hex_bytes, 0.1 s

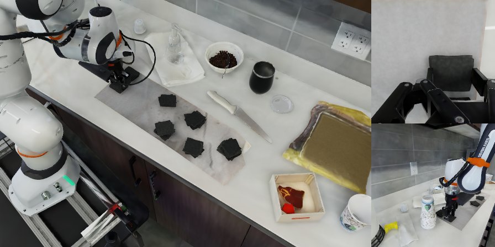R -259 1028 889, 0 100 0, -79 0 61, 54. Camera 1043, 0 82 57, 100 0 0

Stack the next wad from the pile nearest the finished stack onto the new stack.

800800800800800800349
